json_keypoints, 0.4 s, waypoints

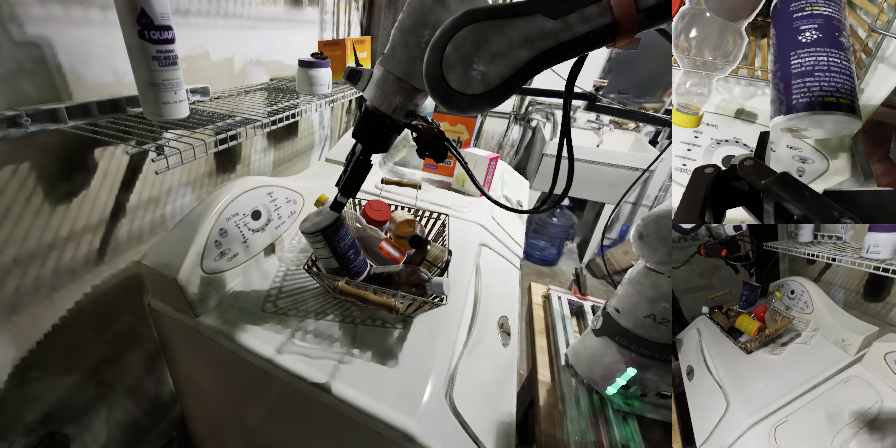R 548 163 214, 36 13 -93, -33 94 0, 88. Camera 345 629 467, 34 -79 -51, -90 -43 6
{"arm": {"points": [505.3, 147.8, 325.2, 566.0, 112.3, 213.9, 529.9, 214.4, 214.4]}}

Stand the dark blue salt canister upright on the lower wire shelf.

{"arm": {"points": [535.3, 151.9, 253.1, 596.9, 117.4, 141.9, 559.7, 219.8, 142.8]}}
